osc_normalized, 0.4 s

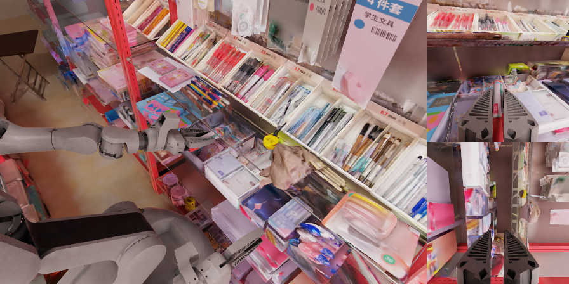R 425 -344 125, 100 -3 0, 0 0 100, 37. L 563 41 123, 91 -16 -37, -18 -98 0, 31. Camera 110 -563 840, 44 56 -70, 78 -63 -1

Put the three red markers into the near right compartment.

[0.000, 0.000, 0.000, 0.000, 0.000, 0.000, 0.37, 0.145, 0.009, -0.103, -0.018, -0.092, 0.031, 0.54]
